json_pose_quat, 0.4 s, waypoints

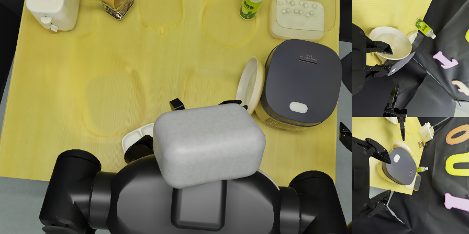R 261 -450 282, 74 30 -60, 38 -92 0, 92. L 283 -146 190, 57 -82 -7, -55 -44 71, 30. Camera 60 37 1268, 16 1 -99, 8 -100 0
{"right": {"position": [0.261, -0.450, 0.282], "rotation": [0.085, -0.877, -0.175, -0.440], "gripper": 0.092}, "left": {"position": [0.283, -0.146, 0.190], "rotation": [0.524, 0.729, -0.061, 0.435], "gripper": 0.030}}

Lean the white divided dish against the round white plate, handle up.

{"left": {"position": [0.234, -0.049, 0.161], "rotation": [0.412, 0.809, -0.200, 0.368]}}
